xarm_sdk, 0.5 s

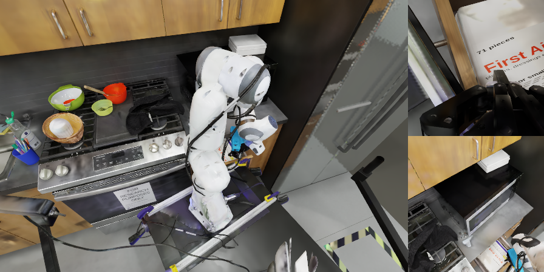R 266 141 139, -32 35 -88, 55 82 13, 0. Camera -222 -354 1039, 36 57 -74, 85 -53 0
arm.set_servo_cartesian([266.2, 140.6, 139.5, 171.9, -27.4, 149.8])
arm.set_gripper_position(0)

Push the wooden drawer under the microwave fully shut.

arm.set_servo_cartesian([337.0, 119.5, 151.4, 175.4, -29.1, 142.6])
arm.set_gripper_position(2)
